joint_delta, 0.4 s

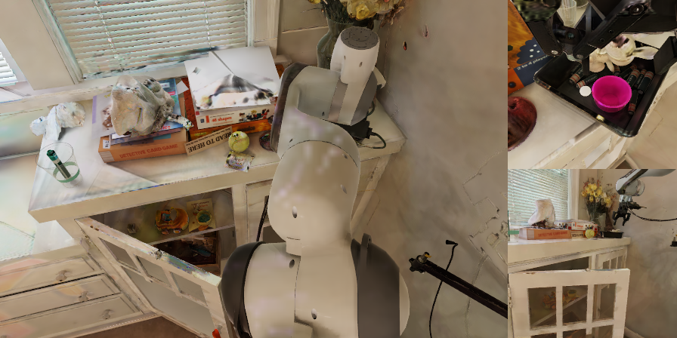R joints -18 39 -32 -68 21 121 2, 626 -525 109, 22 -24 -95, -76 -64 -2, 73. Camera 148 -3 747, 55 -30 -78, -48 -88 0

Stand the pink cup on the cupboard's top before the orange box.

R449581532612513443463499
